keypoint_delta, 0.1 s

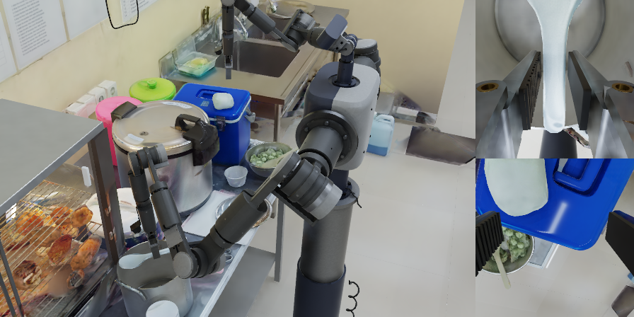R -41 998 2090, -1 99 15, -6 -15 99, 72. L -258 1206 1250, 10 99 -4, -32 7 94, 21. Camera 1426, 0 56 83, 100 0 0

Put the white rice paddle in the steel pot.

R500500500500501495500500504 L506544498505498478491501517
